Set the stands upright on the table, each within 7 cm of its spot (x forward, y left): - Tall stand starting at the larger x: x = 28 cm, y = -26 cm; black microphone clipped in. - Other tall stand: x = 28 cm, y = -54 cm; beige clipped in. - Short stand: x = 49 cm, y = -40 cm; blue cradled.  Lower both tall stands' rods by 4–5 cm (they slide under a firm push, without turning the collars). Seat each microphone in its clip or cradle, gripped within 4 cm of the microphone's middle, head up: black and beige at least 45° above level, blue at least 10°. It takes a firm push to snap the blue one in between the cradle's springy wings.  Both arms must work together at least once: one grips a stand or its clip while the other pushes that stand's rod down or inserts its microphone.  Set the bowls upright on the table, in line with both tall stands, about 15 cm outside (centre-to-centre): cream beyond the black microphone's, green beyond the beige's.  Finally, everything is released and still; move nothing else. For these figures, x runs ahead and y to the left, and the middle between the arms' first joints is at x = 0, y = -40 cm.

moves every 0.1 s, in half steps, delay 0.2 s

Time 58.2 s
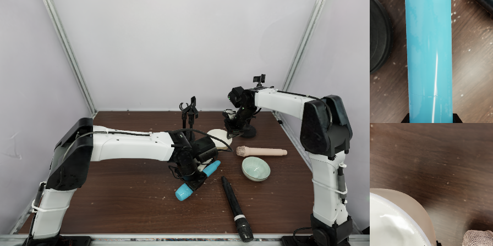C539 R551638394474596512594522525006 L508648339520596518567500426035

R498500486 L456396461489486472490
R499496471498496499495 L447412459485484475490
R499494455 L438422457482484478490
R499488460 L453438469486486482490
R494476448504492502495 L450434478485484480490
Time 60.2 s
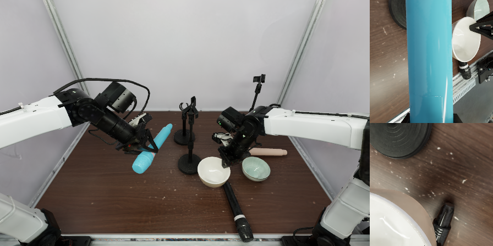C539 R537635350474596507586520547006 L475601346564576507575438477035

R481514466503504499495 L513454546487494476490
R482516469504502502495 L517448553489494472490
R479520461 L520436574491490469490
R484516464502500501495 L513448562492492474490
R484518473502500501495 L518448560492492474490
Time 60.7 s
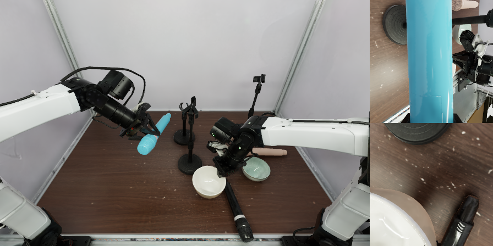C539 R532638341474596507585519550006 L476596359572569506570429491035

R485520480 L522442561492494472490
R487528476503500499495 L524436578491490467490
R490524480 L517446566493492472490
R495530487 L521450563493492472490
R503536495 L524446565492494472490
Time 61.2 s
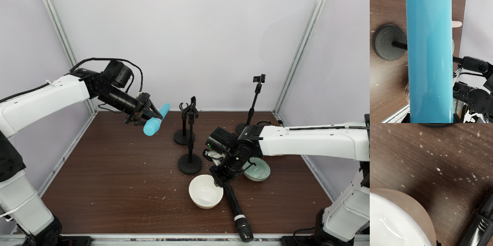C539 R529641336473596506583520553006 L478592373578562508562421504035

R506546496502506496495 L528440580491492467490
R506540496500504496495 L522448566494494471490
R498532499498504499495 L522454564492492472490
R492528498 L529452565490494471490
R493532497496504503495 L537444580489492468490
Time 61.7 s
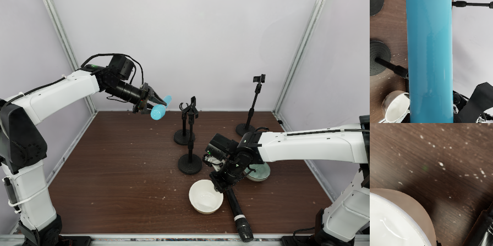C539 R529645335473596506583520553006 L481589386583554510553416514035

R498532495496504500495 L528454562493496472490
R501530494495504497495 L527464560491494473490
R501524494495502497495 L532466558487494472490
R498522495495502497495 L537458562490494471490
R501520494495502497495 L544468566488494470490
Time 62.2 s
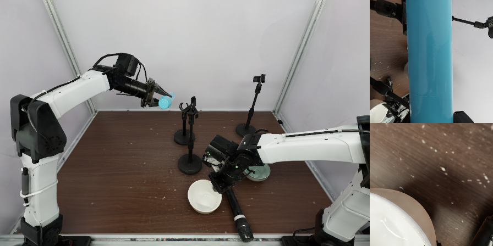C539 R528646335471596507582521553006 L486587399589545511540413528035

R501520494495502497495 L548478563483494470490
R501518494495504497535 L551480556483496472490
R503512495496502498535 L555480547484498473490
R506512496497502496528 L551480531487500476490
R512512494498500495500 L549476517491502478490
